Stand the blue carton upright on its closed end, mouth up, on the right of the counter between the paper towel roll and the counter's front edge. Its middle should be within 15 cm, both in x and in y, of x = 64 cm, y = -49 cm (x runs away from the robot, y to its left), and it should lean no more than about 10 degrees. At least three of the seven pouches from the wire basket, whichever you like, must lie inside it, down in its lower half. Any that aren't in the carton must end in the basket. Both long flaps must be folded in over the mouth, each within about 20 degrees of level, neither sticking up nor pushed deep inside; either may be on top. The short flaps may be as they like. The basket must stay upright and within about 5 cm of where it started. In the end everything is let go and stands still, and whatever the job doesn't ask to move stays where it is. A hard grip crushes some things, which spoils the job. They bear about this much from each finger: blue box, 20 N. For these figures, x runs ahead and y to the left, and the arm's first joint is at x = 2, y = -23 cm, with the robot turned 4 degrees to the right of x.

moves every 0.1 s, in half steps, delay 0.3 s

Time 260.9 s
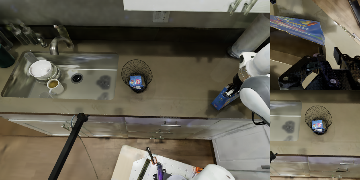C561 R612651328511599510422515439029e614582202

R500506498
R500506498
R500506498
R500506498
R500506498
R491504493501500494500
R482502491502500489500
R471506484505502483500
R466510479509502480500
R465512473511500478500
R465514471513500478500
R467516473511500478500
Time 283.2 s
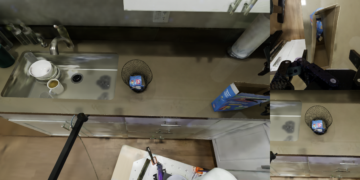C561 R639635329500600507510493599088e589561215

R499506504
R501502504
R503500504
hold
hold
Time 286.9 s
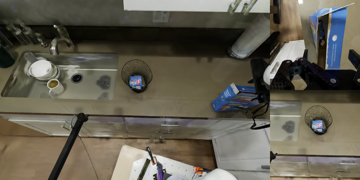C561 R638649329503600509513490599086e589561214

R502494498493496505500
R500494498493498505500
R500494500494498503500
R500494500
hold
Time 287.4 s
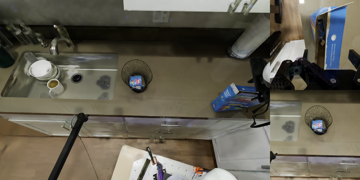C561 R638649329502600508512492599086e588560216

hold
hold
hold
hold
hold
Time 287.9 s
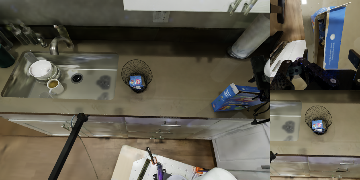C561 R638648329502600506511494599086e588560218

hold
R498506498490500504500
R498510498480502503500
R500508500474502504500
R505502503472502500500
R509494503477500496500
R511488502483500493500
R510482498481500495490
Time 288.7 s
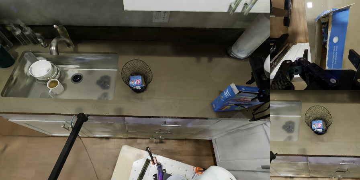C561 R637651328496600496512504599086e587559224

R510480496479500497490
R509480503476502500478
R508478511476502500486
R511484517478502499475
R512492522482504501485
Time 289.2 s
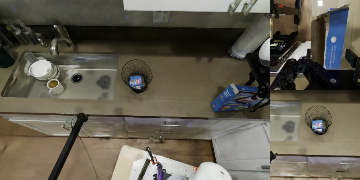C561 R637649329497599483511517598073e585559235

R513502520490504502487
R515508516500504502490
R516510512510506498495
R513510506522506497495
R511514506533504493500
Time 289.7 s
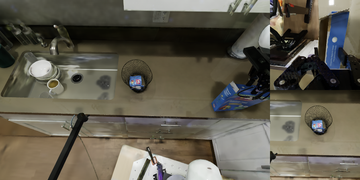C561 R637646331497596473510527596048e589562240

R508514501527504494500
R509514491515502492500
R505516491505502491500
R502516498503500491500
R502514500503500493500
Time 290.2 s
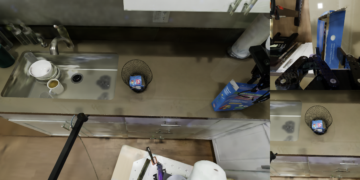C561 R638645332495599486511514598043e588560236

R504512501503500495500
R506510499
R504506499
R502504498
R502504498
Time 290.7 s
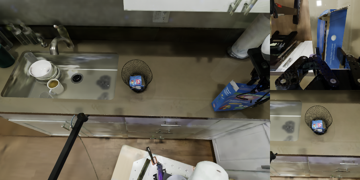C561 R638647332498599487512513598043e584559236

hold
hold
R500490498
R500478498
R499460496502500500540
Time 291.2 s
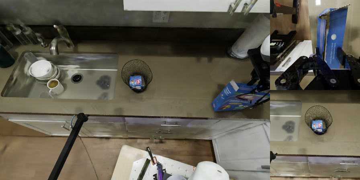C561 R638647332499599488512512599043e583558235

R495444495504500499540
R492428489508500499540
R489418483512500498533
R488414478514500498524
R485412472516500501514
R488432476512502502505
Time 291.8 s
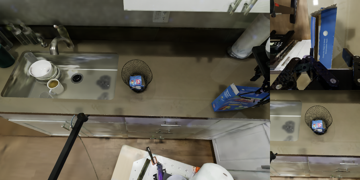C561 R639639331500600493512507599074e581558231

R489452481511502502500
R490472485505504503500
R490482487
R493486491
R494484491
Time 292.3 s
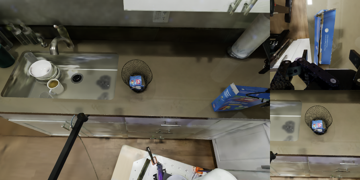C561 R638630329500600500511500599088e582557223

R495486493
R497488496
R498490498
R500494502
R501494504
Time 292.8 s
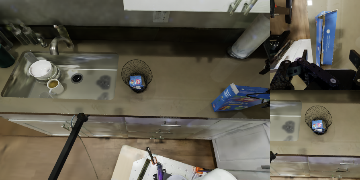C561 R637630328500600499512501599088e583558221

R501496504
R503498504
R504500501
R504502501
R506502499
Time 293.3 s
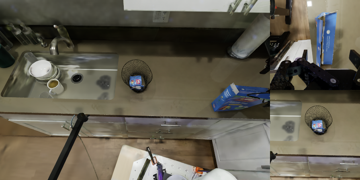C561 R636628328500600500512500599088e584558219

R504502499
hold
hold
hold
hold
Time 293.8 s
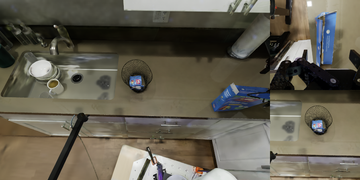C561 R637628328499600500513500599088e584558220

hold
hold
hold
hold
R502526500488498502500
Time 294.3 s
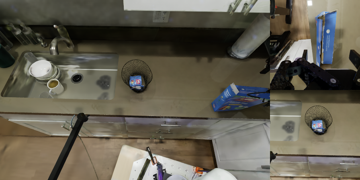C561 R637628328500600499513501599088e584558221

R504552499474498504500
R505572503466498503500
R505560505470500501500
R509538505473500494500
R507514503481500495500e507508543
R504518501490500500500
R506532499494502503500
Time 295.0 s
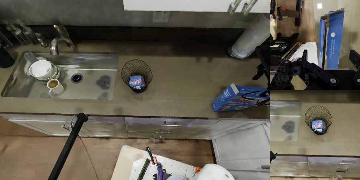C561 R637640328496599485512515598088e581558233

R506542499497502505500
R500538502497502507500
R497538505499502506500
R495536505499502506500
R495536505
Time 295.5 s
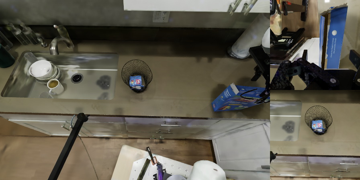C561 R639642328500597477512522597088e581558239

R495536505
R495538505
R495536505
R497530505
R497526507
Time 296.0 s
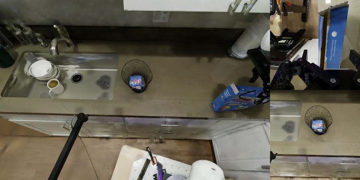C561 R639645328499597477512523597088e584559239

R497522507
R497522507
R497520507
R497518509
R499514508
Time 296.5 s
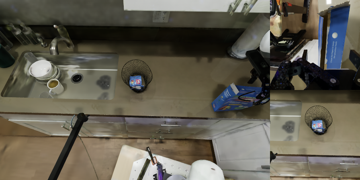C561 R638647328498597476512524596088e586560239

R501508506
R501504504
hold
hold
hold
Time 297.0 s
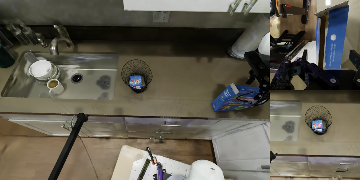C561 R638650328497597477512523596088e588561238

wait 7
R502494498496500501495
R502492498490500502495
R500490498486500502487
R498490500485500504491
R497490505485502506487
R499492506483502509494
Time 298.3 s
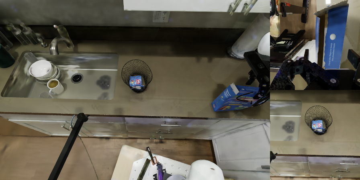C561 R638649328499597475512525596081e589561239

R501492508483502509488
R502494512481502511493
R502496514483502511488
R502498516485502510493
R503500518489502510488
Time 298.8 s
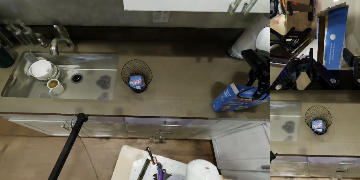C561 R638648329500594466512534593061e593564243

R503500518491502507493
R502500512495502507495
R501500508497502507500
R500500502507502505494
R500500502517502503494
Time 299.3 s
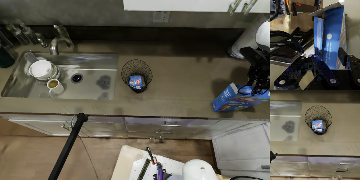C561 R638648331498592461512539591047e598568247

R500502500527502502500
R495504495531500501500
R494504487520498501500
R491504483510498500500
R490504485
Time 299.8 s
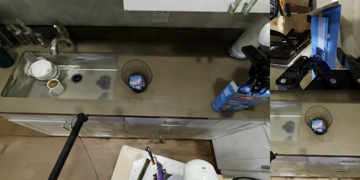C561 R640648334497596472513528595041e597567245

R489504492
R489502494503496504500
R491502493503496506500
R493500495e499498492
R497500496e503500493
